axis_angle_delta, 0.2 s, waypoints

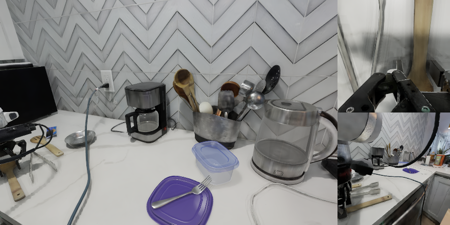R 344 333 15, 1 0 -100, -99 15 -1, 44. Camera 245 -421 405, 78 51 -36, 53 -85 -3

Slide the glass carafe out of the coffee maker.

position: 0.0 -0.1 1.5; rotation: -0.12 -0.99 0.03 0.1; gripper: 4.4
